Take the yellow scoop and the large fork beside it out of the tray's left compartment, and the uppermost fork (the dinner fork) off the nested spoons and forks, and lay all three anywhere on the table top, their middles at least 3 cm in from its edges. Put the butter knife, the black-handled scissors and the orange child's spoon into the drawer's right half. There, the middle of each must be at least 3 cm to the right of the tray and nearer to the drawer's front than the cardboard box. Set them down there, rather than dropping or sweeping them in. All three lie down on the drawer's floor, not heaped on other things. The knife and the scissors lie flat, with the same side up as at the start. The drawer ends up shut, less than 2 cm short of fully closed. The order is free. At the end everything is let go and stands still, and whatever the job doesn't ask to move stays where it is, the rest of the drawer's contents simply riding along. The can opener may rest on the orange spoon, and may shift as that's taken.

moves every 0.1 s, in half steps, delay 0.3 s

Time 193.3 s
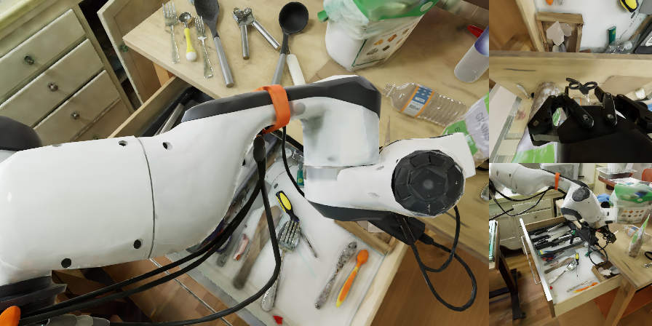C564 R575645325533581549417500555061e439573268

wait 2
R483500477495504504490
R471500454494508506490
R455500429491512509490
R440496410490516510490
R429492401489518512490
R419490398488520514490
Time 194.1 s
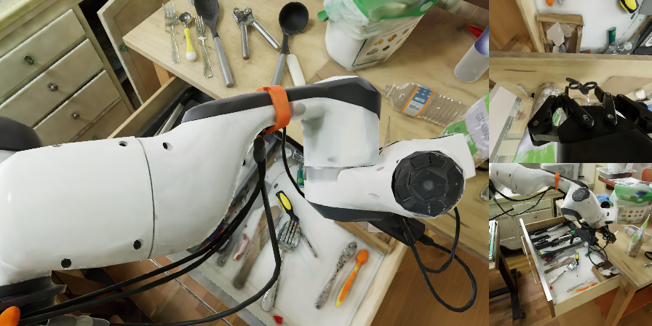C564 R575646325533581549417500555061e439573268

R413490397488520514490
R410492398486520513490
R409492399486520513490
R409494399486522513490
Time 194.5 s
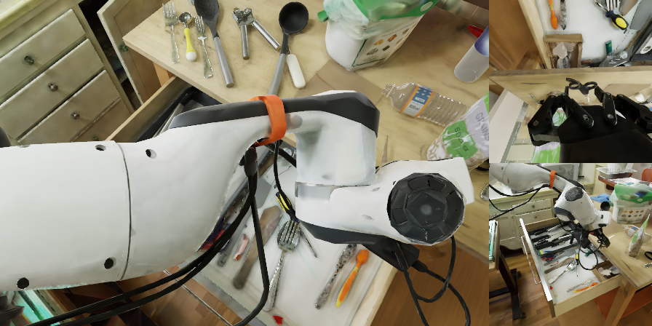C564 R570646312532584544420498560061e436563264

R408496401489522512490
R408498401489522512490
R408506401487522511490
R410512402486522513490
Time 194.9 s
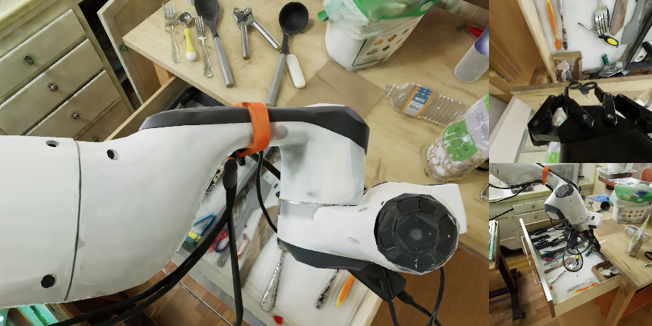C564 R562646299530588537425497566061e431553260

R413522406486524513490
R416530408486524513490
R419544414484524512490
R426554420483522511490
